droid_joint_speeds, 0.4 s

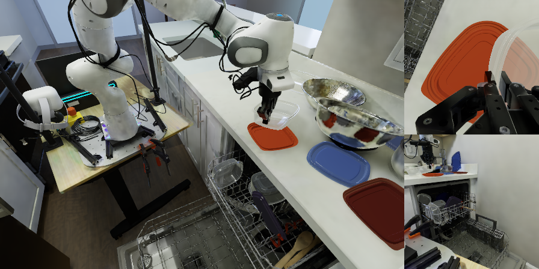R joints 7 20 29 -105 -9 129 28, 545 379 73, 7 11 -99, -22 97 9, 11. Camera 833 -186 517, -57 49 -66, 65 76 0

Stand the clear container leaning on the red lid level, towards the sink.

[0.04, -0.01, -0.04, 0.00, 0.02, 0.00, 0.00, 1.00]
